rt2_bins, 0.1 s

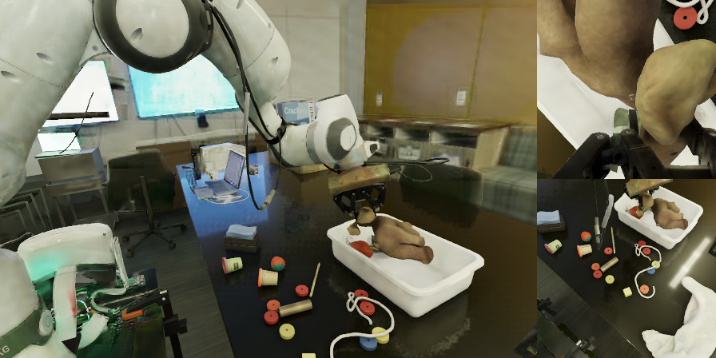R 758 86 213, 31 -6 -95, -76 59 -28, 45. Camera 261 -432 555, 36 88 -30, 92 -40 -7

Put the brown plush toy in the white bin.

0 138 129 128 127 126 138 241
